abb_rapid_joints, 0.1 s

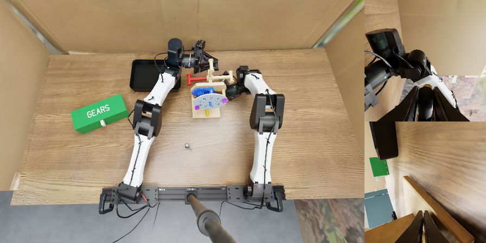R joints -1 149 115 -63 -60 -7, 470 -112 23, -4 86 -50, 3 -50 -86, 0. L joints -19 156 135 19 76 -90, 539 -106 210, -10 -100 0, 1 0 100, 18. Camera 33 34 893, 33 1 -94, -1 -100 -1
T_ROB_R: MoveAbsJ [-1.1,148.6,115.0,-63.2,-60.0,-7.5], vmax, fine, tool0;
T_ROB_R: g_MoveTo 0.0;
T_ROB_L: MoveAbsJ [-19.0,155.9,135.5,19.3,76.1,-90.4], vmax, fine, tool0;
T_ROB_L: g_MoveTo 17.5;

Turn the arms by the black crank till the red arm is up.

T_ROB_R: MoveAbsJ [-0.6,150.4,114.1,-63.7,-55.8,-8.0], vmax, fine, tool0;
T_ROB_R: g_MoveTo 0.4;
T_ROB_L: MoveAbsJ [-18.7,156.9,137.0,18.5,76.7,-90.1], vmax, fine, tool0;
T_ROB_L: g_MoveTo 12.2;
